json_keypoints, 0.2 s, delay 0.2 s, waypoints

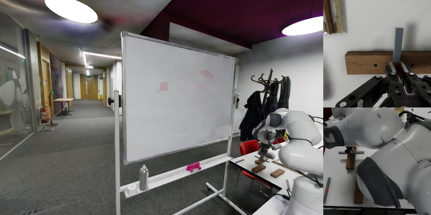R 609 420 41, 0 8 -100, -100 0 1, 10. Camera -859 -121 665, 49 86 -13, 87 -49 4
{"arm": {"points": [609.3, 410.0, 160.5, 623.8, 420.0, 40.8, 593.5, 420.2, 41.0]}}

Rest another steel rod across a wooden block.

{"arm": {"points": [605.3, 412.3, 191.3, 630.8, 422.2, 71.6, 578.7, 422.6, 71.9]}}
